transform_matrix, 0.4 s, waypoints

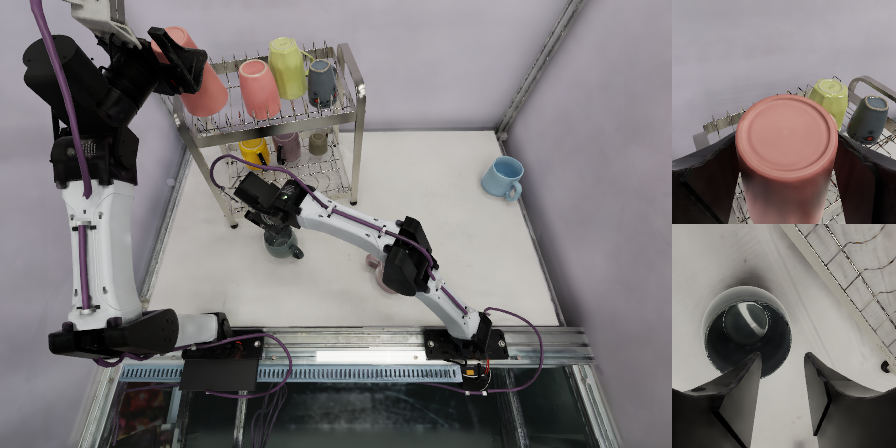R 293 169 133, 46 35 -82, 82 -51 25, 37. L 388 271 544, 94 -31 13, -32 -95 3, 69. Camera -125 2 848, 50 2 -87, 0 -100 -2
right matrix: 0.326 0.824 0.463 0.293 0.788 -0.507 0.348 0.169 0.522 0.252 -0.815 0.133; gripper: 0.037
left matrix: -0.113 -0.318 0.941 0.388 0.068 -0.948 -0.312 0.271 0.991 0.028 0.129 0.544; gripper: 0.069

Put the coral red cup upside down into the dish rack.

right matrix: 0.359 0.802 0.477 0.296 0.779 -0.539 0.321 0.160 0.515 0.256 -0.818 0.139; gripper: 0.038
left matrix: -0.143 -0.405 0.903 0.476 0.077 -0.914 -0.397 0.286 0.987 0.012 0.161 0.536; gripper: 0.027
